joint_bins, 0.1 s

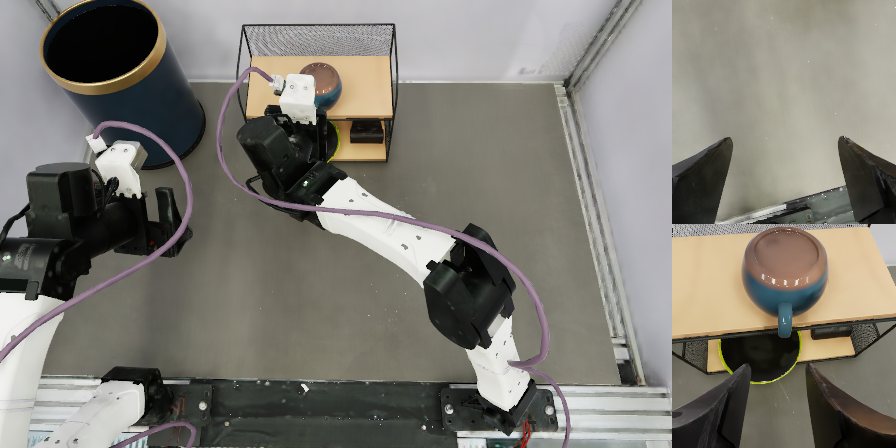R joints 50 121 104 -10 55 21, 456 38 225, 95 -13 -28, -13 -99 2, 46. L joints -3 58 64 -53 13 -1, 254 260 240, 65 -25 -72, -18 -97 17, 88. Camera -33 -31 906, 40 2 -91, 1 -100 -1

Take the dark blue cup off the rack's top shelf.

125 131 130 131 124 125 105 128 128 128 128 128 128 255
